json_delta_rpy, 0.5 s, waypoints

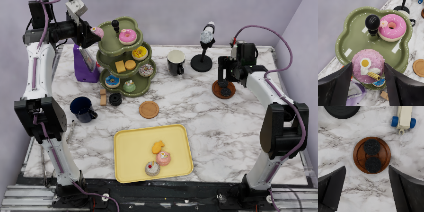R 477 -276 131, 71 4 -71, 5 -100 0, 74. L 528 262 317, 61 -73 -31, -78 -62 -7, 54. Camera -165 16 955, 51 0 -86, 1 -100 0

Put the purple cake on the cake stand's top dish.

{"right": {"position": {"x": 0.0, "y": 0.1, "z": 0.2}, "rotation": {"roll": 0.1, "pitch": 0.0, "yaw": 0.1}}, "left": {"position": {"x": 13.4, "y": 13.0, "z": -0.9}, "rotation": {"roll": -2.7, "pitch": 2.3, "yaw": -0.2}, "grip": 0.16}}
